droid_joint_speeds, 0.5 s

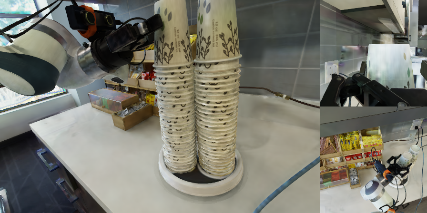R joints -32 -18 22 -150 -121 103 -36, 470 -294 372, 35 -89 28, -93 -36 2, 83. Camera 201 -502 341, 67 64 -38, 65 -75 -11

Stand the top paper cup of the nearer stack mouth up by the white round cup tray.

[0.01, 0.06, 0.01, -0.02, -0.02, -0.07, 0.06, 0.20]
